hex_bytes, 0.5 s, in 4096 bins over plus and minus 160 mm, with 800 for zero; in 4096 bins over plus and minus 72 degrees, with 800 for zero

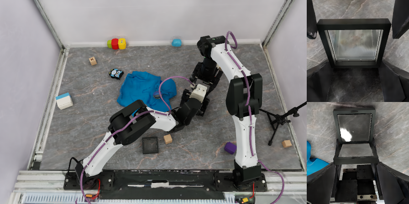R 191 868 559, -1 100 -4, 87 -1 -50, 69. L 178 935 537, 45 33 83, 88 0 -48, 69. Camera 953, -3 87 49, 100 3 0

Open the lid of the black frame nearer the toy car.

7D18108088017C180E3B18008008008008008003DA
